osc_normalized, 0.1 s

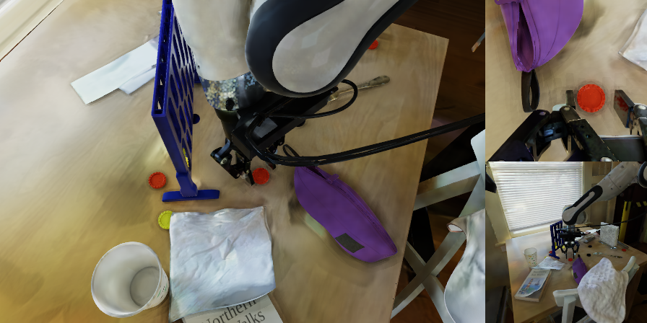R 648 244 23, -24 25 -94, 71 70 0, 46. Camera 657 484 531, 4 -45 -89, -100 -9 0

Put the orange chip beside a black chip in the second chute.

[-0.002, 0.000, -0.011, 0.000, 0.000, 0.000, -0.05]
